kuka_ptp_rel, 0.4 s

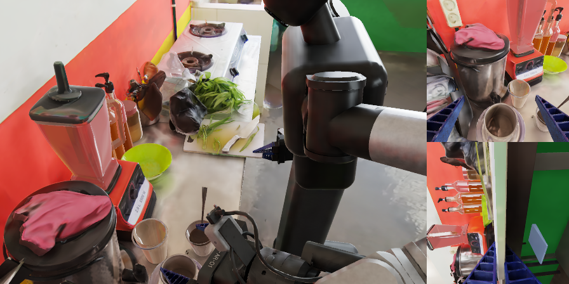R joints 41 -18 25 -74 -6 -66 -3, 130 -197 8, 99 13 -8, -8 -1 -100, 10. L joints 87 59 49 -124 11 -41 32, 246 409 303, 88 -39 -28, -41 -91 -1, 103. Camera 138 718 823, 12 -75 -64, -99 -16 -1

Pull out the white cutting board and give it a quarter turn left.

R: PTP_REL {A1 7.35, A2 -0.70, A3 3.43, A4 -7.95, A5 2.28, A6 0.86, A7 -3.18}
R: GRIP(0.0)
